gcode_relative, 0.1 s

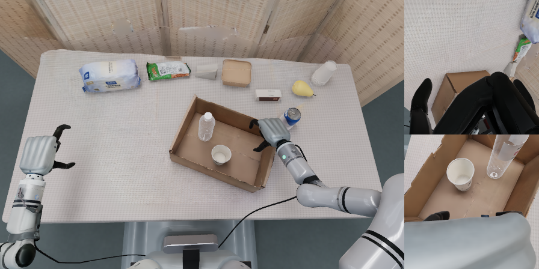R 429 -217 149, -7 48 -87, 99 13 0, 76, tips -3 89 131, -12 150 143, -18 80 87, -32 84 75, -49 86 65. L 358 386 230, 42 -54 -73, 89 10 44, 103, tips 26 68 140, 39 159 143, 31 82 79, 47 86 69, 60 82 57. Camera 148 4 969, 33 -4 -94, 2 -100 4

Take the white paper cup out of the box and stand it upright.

T1 G91 G1 X-10.4 Y20.9 Z-5.3 A0.5 B0.1 C1.4 S83.6
